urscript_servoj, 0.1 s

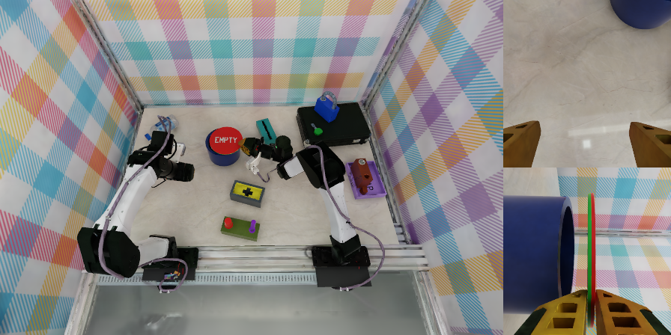R joints 28 134 65 71 -43 -90, 429 51 118, 33 94 1, -3 -1 100, 5. L joints -7 69 59 -58 -1 0, 270 273 169, 37 -4 -93, -12 -99 0, 69. Camera -172 1 967, 50 1 -87, -1 -100 -1
servoj([0.4867, 2.3320, 1.1309, 1.2316, -0.7511, -1.5724]) # right
rq_move(242) # right
servoj([-0.1304, 1.2073, 1.0382, -1.0053, -0.0106, -0.0027]) # left
rq_move(67) # left

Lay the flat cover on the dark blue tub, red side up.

servoj([0.4853, 2.3844, 1.1392, 1.2509, -0.7258, -1.5663]) # right
rq_move(255) # right
